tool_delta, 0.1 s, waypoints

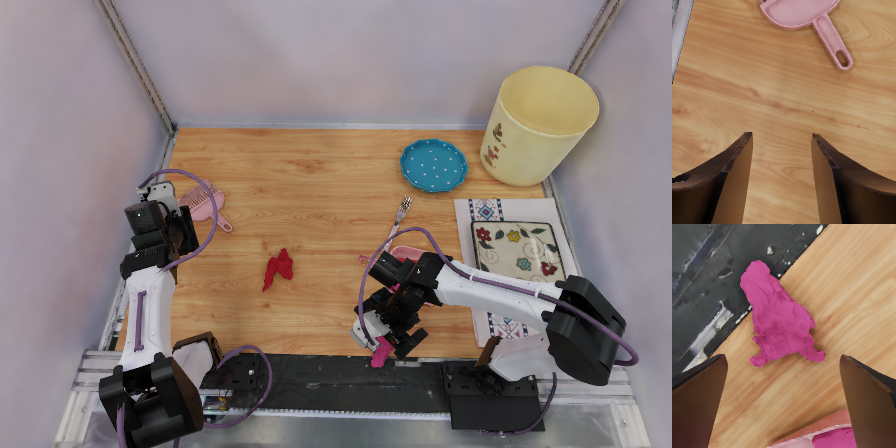R 103 894 248, -36 87 -33, -66 1 75, 85. L -367 817 446, -18 66 73, 97 0 23, 43. Camera 966, -1 86 51, 100 2 0

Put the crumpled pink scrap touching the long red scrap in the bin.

R500500500499500501501 L501500500500501500499
